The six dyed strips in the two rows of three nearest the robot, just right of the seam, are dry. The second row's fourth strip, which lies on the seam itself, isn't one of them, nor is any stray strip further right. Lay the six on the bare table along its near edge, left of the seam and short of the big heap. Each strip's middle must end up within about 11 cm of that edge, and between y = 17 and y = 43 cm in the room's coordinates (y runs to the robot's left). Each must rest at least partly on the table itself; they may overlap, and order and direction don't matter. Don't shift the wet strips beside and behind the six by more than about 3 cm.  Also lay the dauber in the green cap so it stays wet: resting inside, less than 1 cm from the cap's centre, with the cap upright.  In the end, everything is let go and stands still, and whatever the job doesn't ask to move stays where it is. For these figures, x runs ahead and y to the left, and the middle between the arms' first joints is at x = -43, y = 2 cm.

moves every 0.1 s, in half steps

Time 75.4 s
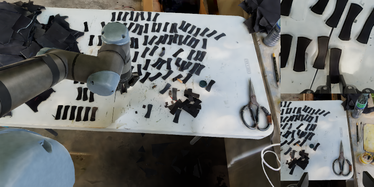C564 R593586304502587548600501494088 L483684342500600496595501531017

L500454502
L500464502
L500476502
L500484502
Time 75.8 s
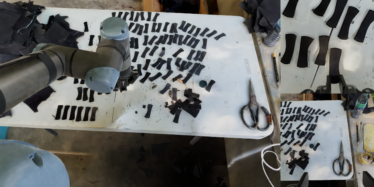C564 R593586304502587548600501494088 L483680342500600496595501531017

L502490502
L502494502
L502494502
L502496502
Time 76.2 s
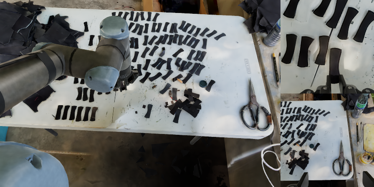C564 R593586304502587548600501494088 L483679342500600496595501531017

hold
hold
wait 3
L488498486500504500490
L461494455500514500490
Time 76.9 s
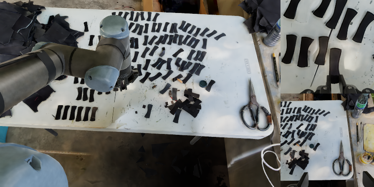C564 R593586304502587548600501494088 L482678342500600496595501531017

L423490409500528500490
L392490363500540500490
L377494331500548498490
L383502321500550498490
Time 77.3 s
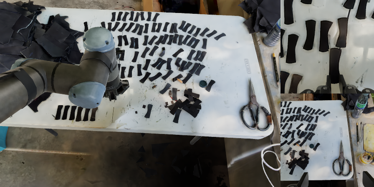C564 R593586304502587548600501494088 L473677331500600496598501520017

L405506347500542498490
L436508391500530500490
L462508433500518500490
L479506464500510500490
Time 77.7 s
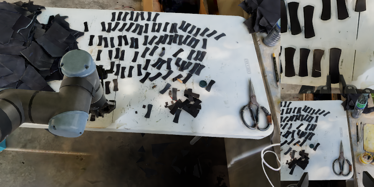C564 R593586304502587548600501494088 L463677314500600497600500503017

L489504482
L493502491
L497502495
hold
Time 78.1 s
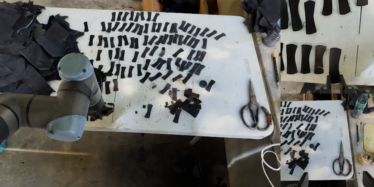C564 R593586304502587548600501494088 L462678312500600497600500501017

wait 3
L500508500
L500518500
L500520500
L500524500
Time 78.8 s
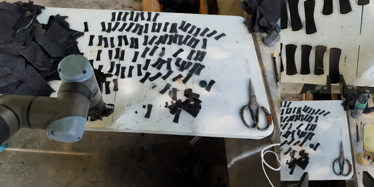C564 R593586304502587548600501494088 L461679312500600497600500501017

L500526500
L500526500
L502522500
L502520500
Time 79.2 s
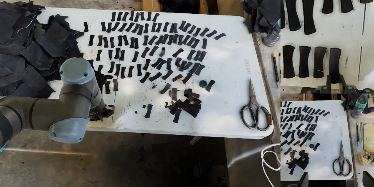C564 R593586304502587548600501494088 L461682312500600497600500501017

L502520500
L500516500
L500514498
L500512498
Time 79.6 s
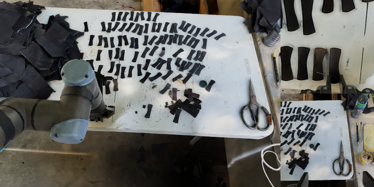C564 R593586304502587548600501494088 L461684312500600497600500501017

L500510498498500500514
L500506500498500500508
L500504500498500500508
L500502500500500500508
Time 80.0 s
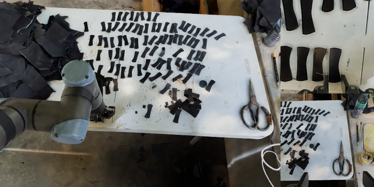C564 R593586304502587548600501494088 L461685312500600496600500501024

hold
hold
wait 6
L502490500
L502482500
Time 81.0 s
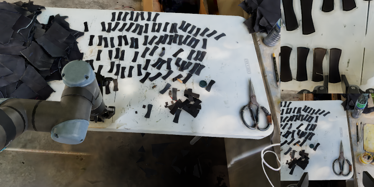C564 R593586304502587548600501494088 L461685312500600496600500501024

L502474500
L500468502
L500472502
L500480502
